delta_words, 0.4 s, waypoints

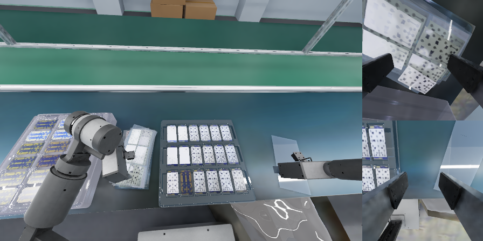R 414 505 140, -1 97 25, 100 0 5, 48. L -179 574 162, 8 100 -2, 33 -4 -94, 86. Camera 620, 5 83 56, 100 -7 0

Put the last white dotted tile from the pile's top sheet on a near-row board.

R right 0 tipaway 0 open 1 L left 35 up 4 near 9 cw 24 tipright 9 close 1
